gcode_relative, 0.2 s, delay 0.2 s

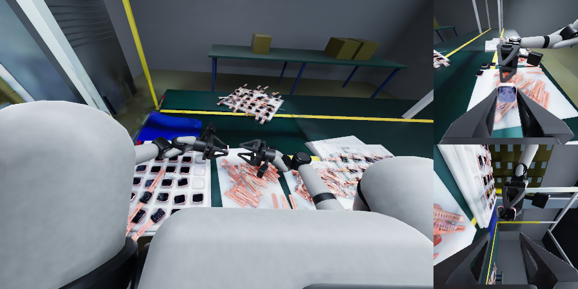R 461 -61 132, 23 97 -1, 2 1 100, 56. L 452 8 139, 1 -97 -25, -100 -1 1, 36. Base. Camera 60 56 567, 70 -2 -71, 1 -100 4

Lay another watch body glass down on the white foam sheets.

T1 G91 G1 X-0.2 Y1.8 Z0.5 A0.0 B0.0 C0.0 S57.1
T2 G91 G1 X4.1 Y-2.4 Z1.4 A-3.8 B-0.3 C-0.2 S24.8
